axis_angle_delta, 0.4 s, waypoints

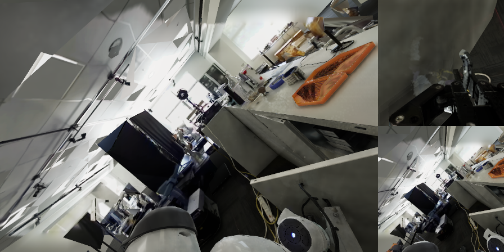R 514 -112 -341, 38 34 -86, -86 -20 -47, 14. Camera 230 -533 344, 54 84 -8, 52 -40 -76

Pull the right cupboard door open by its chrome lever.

position: -1.5 -0.3 0.2; rotation: 0.07 0.95 -0.29 1.9; gripper: 0.0
